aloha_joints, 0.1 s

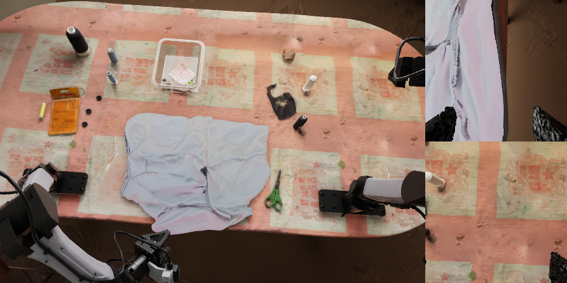R joints -13 77 98 -85 -7 -13, 273 -505 305, 44 2 -90, 2 -100 -2, 94. L joints -132 126 82 -51 -55 -34, -154 90 40, 64 -52 -57, -68 -4 -73, 60. Camera -168 -28 945, 34 1 -94, 7 -100 2
[-2.312, 2.204, 1.439, -0.898, -0.967, -0.592, 0.64, -0.236, 1.351, 1.715, -1.487, -0.121, -0.223, 1.00]

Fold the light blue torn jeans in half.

[-2.321, 2.236, 1.439, -0.903, -1.018, -0.572, 0.64, -0.236, 1.351, 1.715, -1.487, -0.121, -0.223, 1.00]
